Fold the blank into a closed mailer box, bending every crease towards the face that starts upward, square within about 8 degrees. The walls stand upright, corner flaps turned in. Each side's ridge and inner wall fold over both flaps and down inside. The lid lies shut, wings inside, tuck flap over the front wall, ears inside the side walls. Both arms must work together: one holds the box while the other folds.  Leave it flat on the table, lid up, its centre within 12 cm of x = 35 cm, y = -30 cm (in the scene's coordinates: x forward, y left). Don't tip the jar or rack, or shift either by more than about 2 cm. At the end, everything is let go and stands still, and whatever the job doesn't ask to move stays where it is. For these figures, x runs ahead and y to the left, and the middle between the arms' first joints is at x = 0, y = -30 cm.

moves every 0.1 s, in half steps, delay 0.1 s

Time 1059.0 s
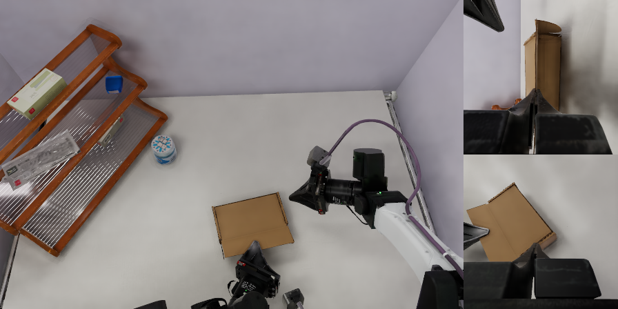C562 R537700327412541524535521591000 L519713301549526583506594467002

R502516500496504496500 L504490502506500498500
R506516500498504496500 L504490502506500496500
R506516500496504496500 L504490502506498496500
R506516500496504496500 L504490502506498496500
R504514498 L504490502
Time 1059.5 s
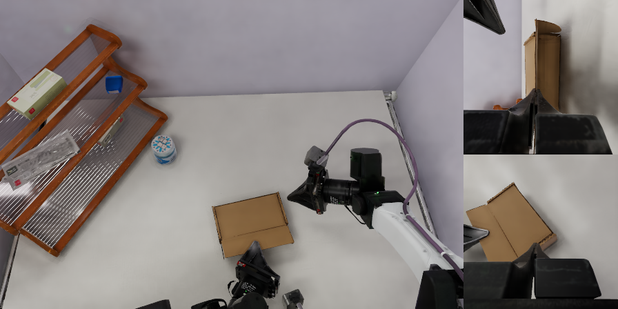C562 R537701327413542525536521591000 L519713301549525583505595469002

R504510498 L504490504
R502506498 L502490504
L502494502
L502496502
hold
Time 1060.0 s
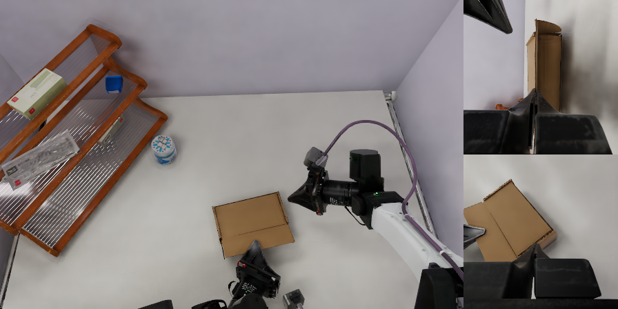C562 R537702327414544525537522590000 L519712301549523584506595471002

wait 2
R488504499 L502500500
R478510499 L502502500
R466514500
R462516502 L502504500
R464514506 L502504500
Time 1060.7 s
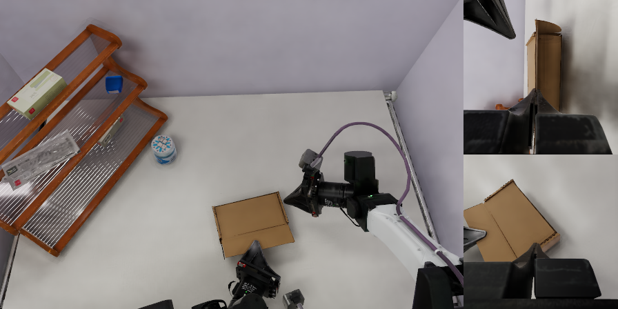C562 R534704326413544524536522590000 L519712301549523584506595471002

R466510508 L502502500
R477504511
R477504511
R479504511
R480506507
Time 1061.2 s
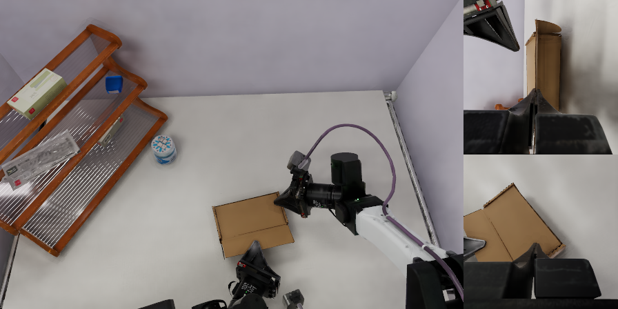C562 R529707327413544524536522590000 L519713301549523584506595471002

R484504505
R488504505
R490506508
R488510505
R486512503
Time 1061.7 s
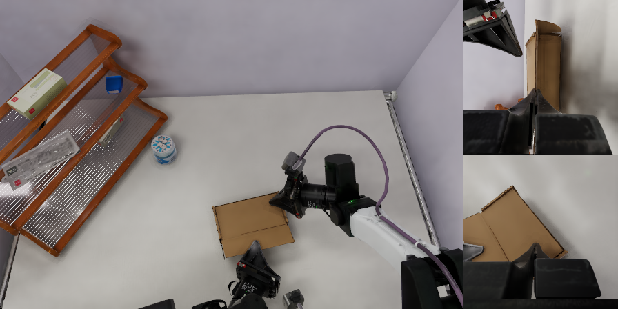C562 R526708327414544524537522590000 L519713301549522584506595471002

R490508504
R494502506
R496496506
R498496506
R498496504
